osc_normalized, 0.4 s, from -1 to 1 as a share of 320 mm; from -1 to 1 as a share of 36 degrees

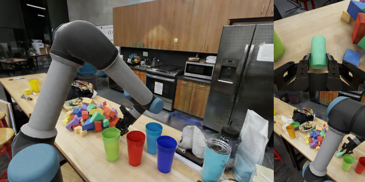R 422 31 41, -53 48 -70, 67 74 0, 31. Camera -145 -393 562, 84 42 -33, 46 -89 2

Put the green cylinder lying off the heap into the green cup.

[-0.030, -0.028, 0.238, -0.151, -0.065, -0.085, 1.00]
